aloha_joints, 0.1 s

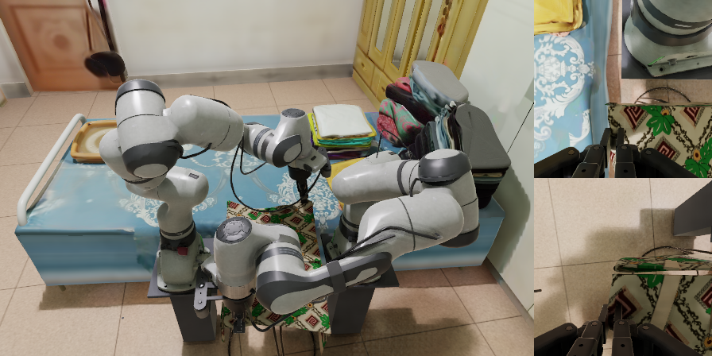R joints 33 -60 87 -123 63 105 0, -364 93 196, 0 3 -100, 100 1 0, 9. L joints -18 -32 -63 -151 -45 135 42, 79 -128 198, -1 -16 -99, -100 0 1, 10. Camera -832 47 1070, 76 -4 -65, -5 -100 0
[-0.309, -0.562, -1.108, -2.627, -0.780, 2.358, 0.736, 0.11, 0.568, -1.046, 1.515, -2.148, 1.104, 1.827, 0.007, 0.10]

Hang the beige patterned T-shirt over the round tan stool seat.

[-0.219, -0.454, -1.237, -2.641, -0.778, 2.486, 0.731, 0.00, 0.538, -1.070, 1.593, -2.162, 1.159, 1.874, -0.002, 0.00]
